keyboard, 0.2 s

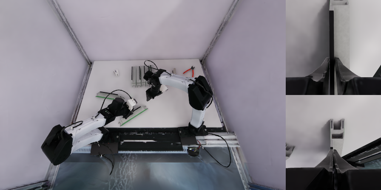R 23 748 385, -11 99 -6, 55 1 -83, 0. L -108 797 304, 62 67 40, 56 -2 -83, 7. Camera 852, -3 87 49, 100 3 0

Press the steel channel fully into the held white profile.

R> a1 L> x7
